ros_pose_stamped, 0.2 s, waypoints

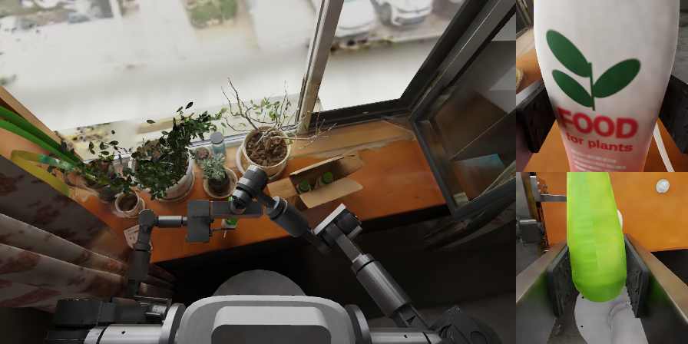R 391 106 227, 13 15 -98, 7 -99 -14, 28. L 407 124 109, 9 -96 -25, -99 -6 -13, 57. Camera 71 20 1309, 42 0 -91, 1 -100 1
right_pose: {position: {x: 0.3908, y: 0.1057, z: 0.2271}, orientation: {x: -0.995, y: -0.031, z: -0.066, w: 0.072}}
right_gripper: {position: 0.0280}
left_pose: {position: {x: 0.4067, y: 0.1239, z: 0.1091}, orientation: {x: 0.547, y: -0.570, z: 0.481, w: 0.379}}
left_gripper: {position: 0.0571}

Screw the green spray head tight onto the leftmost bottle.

right_pose: {position: {x: 0.3909, y: 0.1056, z: 0.2274}, orientation: {x: -0.995, y: -0.030, z: -0.066, w: 0.072}}
right_gripper: {position: 0.0000}
left_pose: {position: {x: 0.4077, y: 0.1287, z: 0.1026}, orientation: {x: 0.549, y: -0.571, z: 0.481, w: 0.375}}
left_gripper: {position: 0.0176}
